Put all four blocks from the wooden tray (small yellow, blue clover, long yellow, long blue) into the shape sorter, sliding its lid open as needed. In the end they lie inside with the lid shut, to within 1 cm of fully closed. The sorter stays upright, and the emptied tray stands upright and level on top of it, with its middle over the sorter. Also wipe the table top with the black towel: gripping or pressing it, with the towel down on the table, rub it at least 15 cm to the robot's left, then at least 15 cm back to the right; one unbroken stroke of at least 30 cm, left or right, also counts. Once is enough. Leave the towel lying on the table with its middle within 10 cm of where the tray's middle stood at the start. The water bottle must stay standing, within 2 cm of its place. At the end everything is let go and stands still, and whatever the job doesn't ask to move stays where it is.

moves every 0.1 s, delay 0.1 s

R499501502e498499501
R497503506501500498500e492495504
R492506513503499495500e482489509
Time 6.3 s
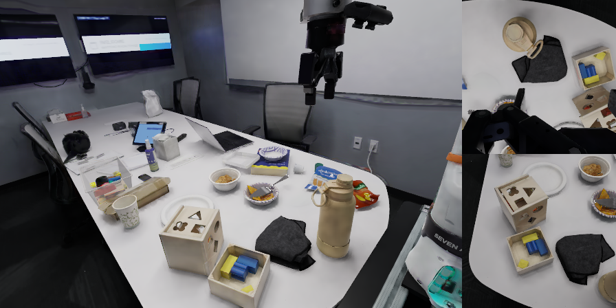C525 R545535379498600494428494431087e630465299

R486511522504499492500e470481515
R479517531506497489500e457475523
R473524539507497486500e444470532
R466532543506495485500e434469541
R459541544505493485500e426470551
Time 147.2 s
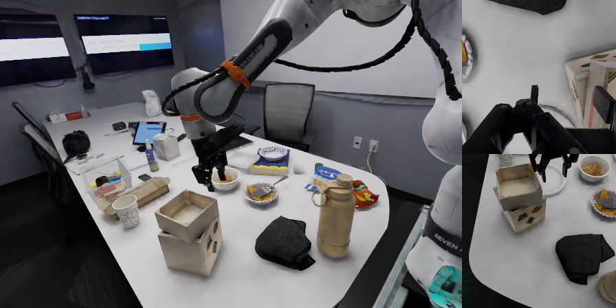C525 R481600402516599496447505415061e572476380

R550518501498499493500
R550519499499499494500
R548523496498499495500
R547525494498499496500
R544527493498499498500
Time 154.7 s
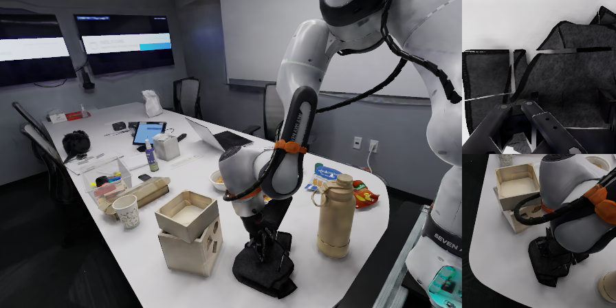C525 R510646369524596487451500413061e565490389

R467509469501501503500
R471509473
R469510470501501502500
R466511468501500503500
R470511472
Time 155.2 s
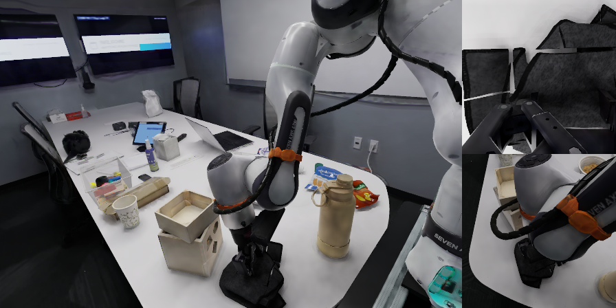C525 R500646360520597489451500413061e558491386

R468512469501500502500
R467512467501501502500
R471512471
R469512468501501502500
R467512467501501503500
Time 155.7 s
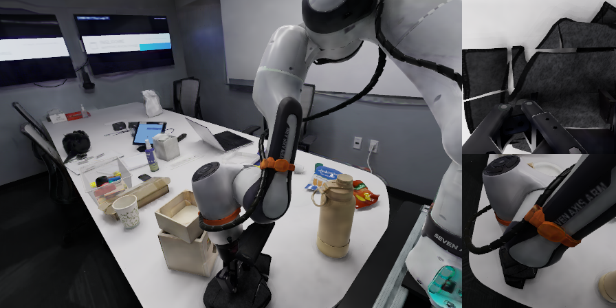C525 R490646349516598492451501413061e550493381

R471512471
R469512469501500502500
R467513468501500502500
R472513473
R470514470501501502500
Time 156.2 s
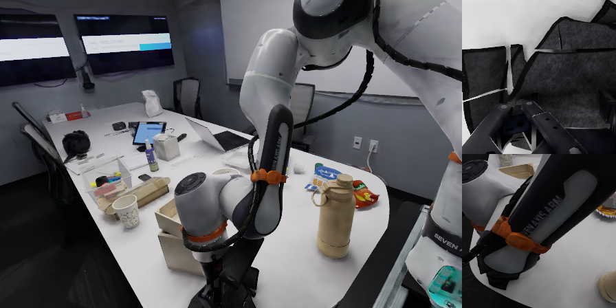C525 R479646338511599494452500413061e544496376

R468514469501501502500
R475514476
R484514484
R493514493e488512494
R509514510e498505501
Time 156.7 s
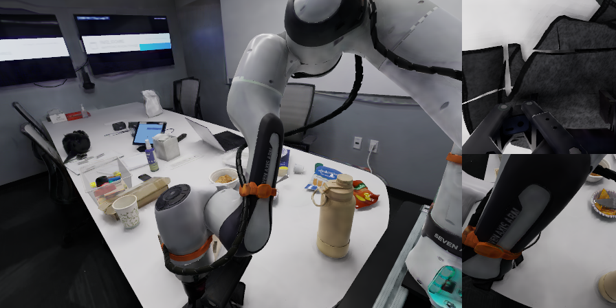C525 R471647330508600494451499413061e539498372

R522514522
R522513522
R532511532
R542511540501500497500
R541510536501499497500
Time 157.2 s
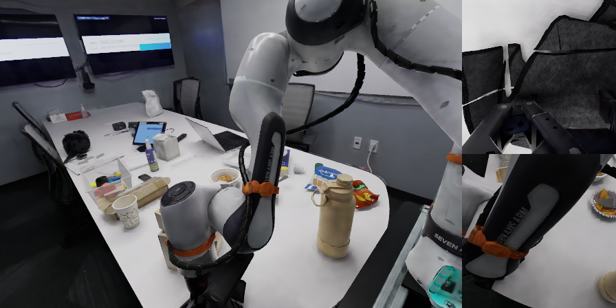C525 R473647334506600494450498414061e541497373

R546509539501498496500
R549508540501498496500
R543507533501497496500
R545507534501497496500
R547506536501497496500
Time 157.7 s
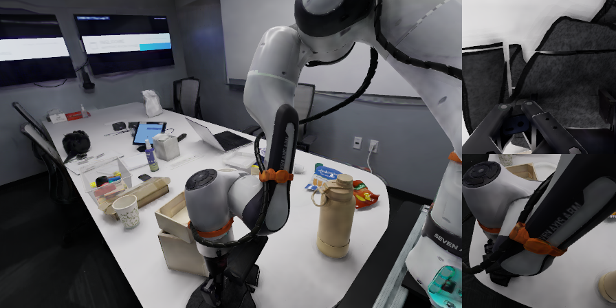C525 R483647346506600494449498414061e547493378

R540506530500498496500
R541505532500498497500
R540505531500498497500
R539504530500497497500
R533504523501497497500
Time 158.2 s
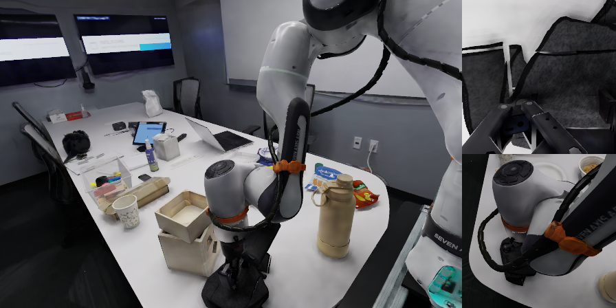C525 R493646355506600494449498414061e553490381

R529504520501497497500
R526504518501497497500
R525503517500497497500
R523503517500498497500
R522503516500498497500
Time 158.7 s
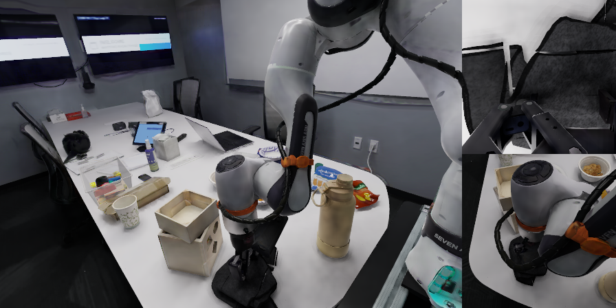C525 R498647360507600494449499414061e556488382

R521503515500498498500
R520503514500498498500
R520503514501497498500
R519503513501497497500
R516503511501497497500
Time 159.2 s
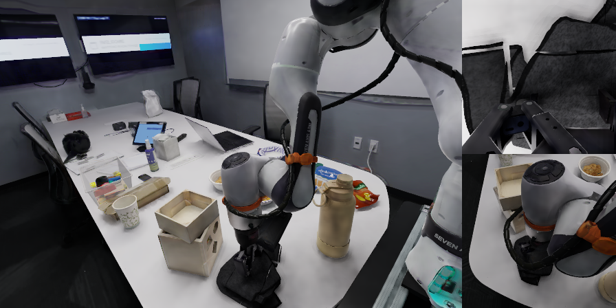C525 R501647363507600494449498414061e558487383

R514503509500498497500
R513503508500498498500
R513503508500498498500
R500500500500500500500
hold
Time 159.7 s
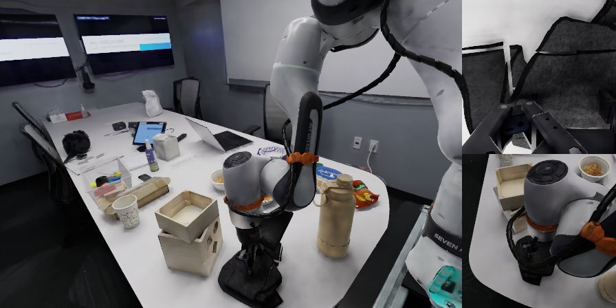C525 R501647363507600494449498414061e558487383

hold
hold
hold
hold
hold
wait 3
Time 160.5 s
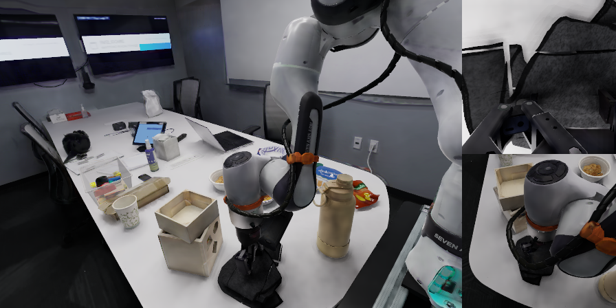C525 R501646363507600494449498414061e558487383

hold
hold
hold
hold
hold
hold
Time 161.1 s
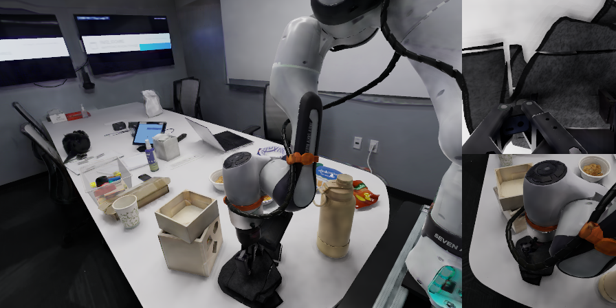C525 R501647363507600494449498414061e558487383

hold
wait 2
R504500504
R506501507
R508502509
R507502508
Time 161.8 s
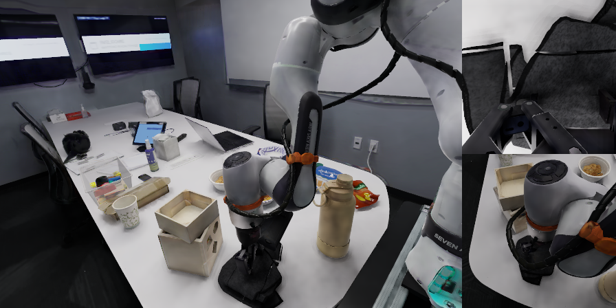C525 R502647364507600494448499414061e558487383

R509502509
R510502509
R511502510
R511502510
R510502508
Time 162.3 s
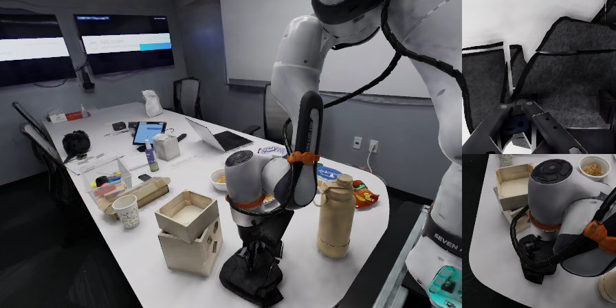C525 R503647366507600495448499415061e559486383

R509502506
R508502504
R507502503
R506502502
R506503502
R500500500500500500500
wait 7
R500486500
R500472500
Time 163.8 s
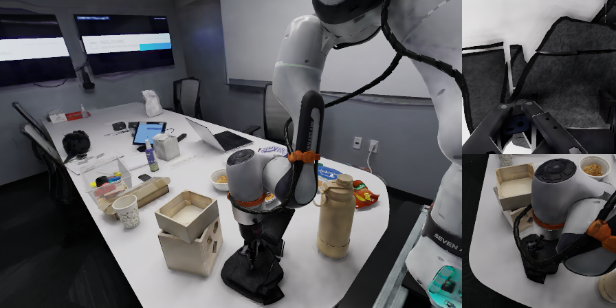C525 R503646367507600495448499415061e561485383

R504454506499499498520
R510439513499497496520
R518431524499495493517
R525429532498494492509
R523448525499494493500
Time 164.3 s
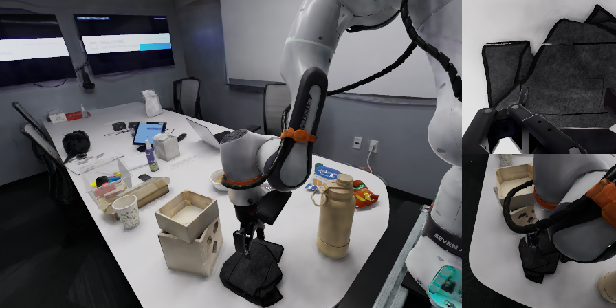C525 R504630371511599490447498415081e569477380

R517468516500495496500
R511485505501496497500
R506493498500497498500
R502494497
R500493500
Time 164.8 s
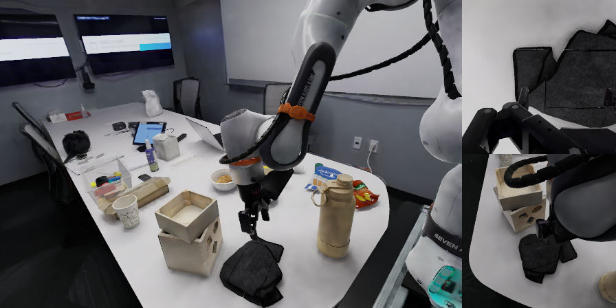C525 R508623375515598491450499414081e576471376

R499493502
R500495504
R500496504
R500498503
hold
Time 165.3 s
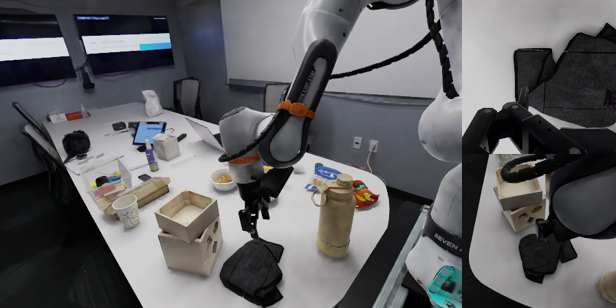C525 R508621375515598491451500413081e577470376

hold
hold
hold
hold
hold
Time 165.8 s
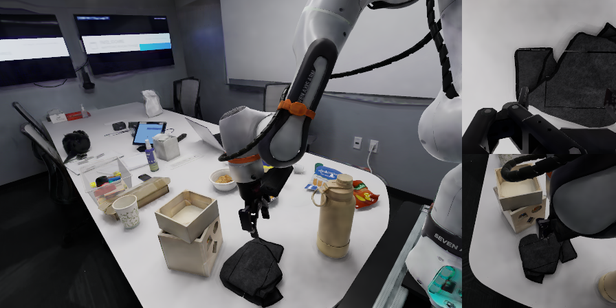C525 R508621375515598491451500413081e577470376

hold
hold
hold
hold
hold
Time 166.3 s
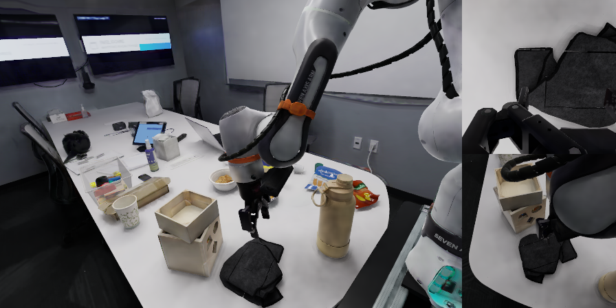C525 R508621375515598491451500413081e577470376

hold
hold
hold
hold
hold
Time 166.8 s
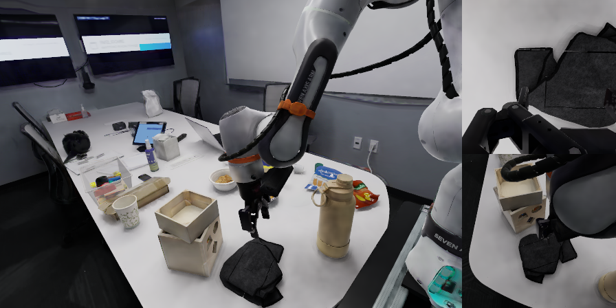C525 R508621375515598491451500413081e577470376

done
